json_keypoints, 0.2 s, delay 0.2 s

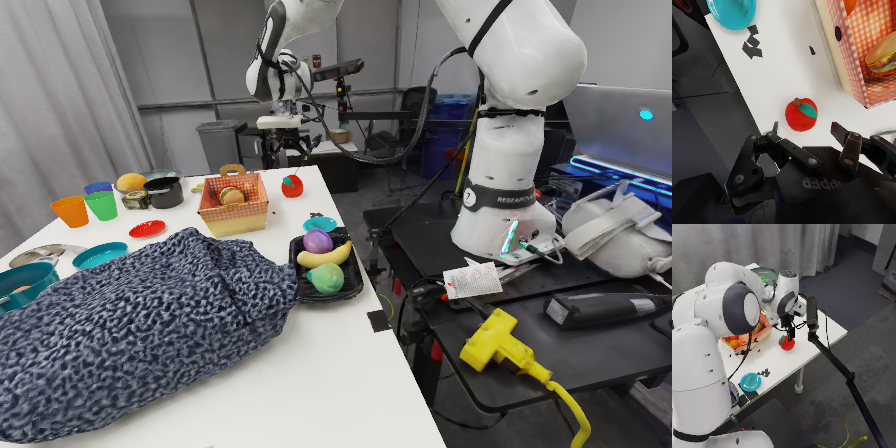R 379 -528 111, -1 1 -100, 94 -34 -1, 89. Camera 412 474 418, -16 -86 -48, -98 20 -3
{"arm": {"points": [379.3, -528.9, 230.7, 327.5, -509.0, 111.2, 429.7, -546.2, 110.2]}}

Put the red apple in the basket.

{"arm": {"points": [383.3, -533.4, 229.5, 332.3, -514.8, 109.4, 434.4, -552.3, 109.5]}}
